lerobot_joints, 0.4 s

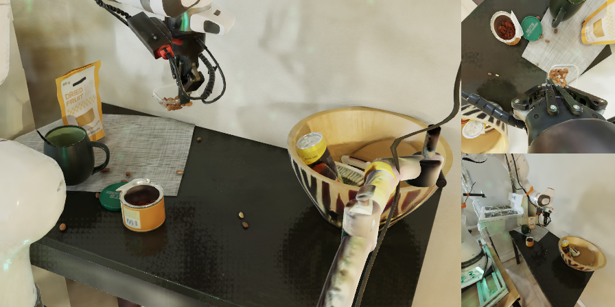R joints -3 17 -2 -116 9 136 34, 610 -35 183, 5 10 -99, 72 69 10, 3. Camera -431 -441 761, 81 24 -54, 28 -96 0
{"j1.pos": -3.4, "j2.pos": 17.4, "j3.pos": -1.7, "j4.pos": -115.7, "j5.pos": 9.3, "j6.pos": 136.1, "j7.pos": 34.3, "grip.pos": 3}

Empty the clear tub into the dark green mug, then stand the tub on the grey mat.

{"j1.pos": 2.3, "j2.pos": 11.1, "j3.pos": -0.2, "j4.pos": -122.8, "j5.pos": -1.1, "j6.pos": 137.7, "j7.pos": 35.0, "grip.pos": 0}
